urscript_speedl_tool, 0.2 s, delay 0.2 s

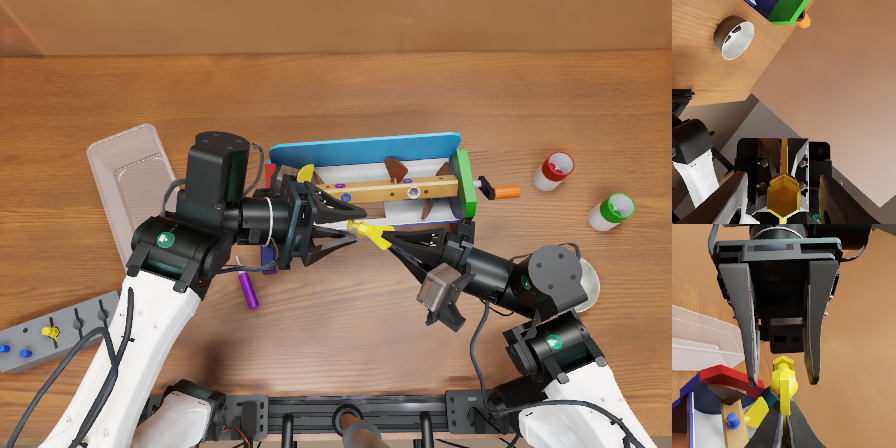R 74 589 188, -93 -1 37, 25 -76 61, 3. L 20 588 208, 92 37 10, 24 -76 61, 36. Camera 917, 1 94 33, 100 -1 0

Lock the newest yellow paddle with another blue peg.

speedl(in_tool([-0.011, -0.008, -0.032, 0.01, -0.10, 0.08]), a=5) # right
rq_move(255) # right
speedl(in_tool([0.018, 0.016, -0.177, -0.02, 0.20, 0.15]), a=5) # left
rq_move(159) # left
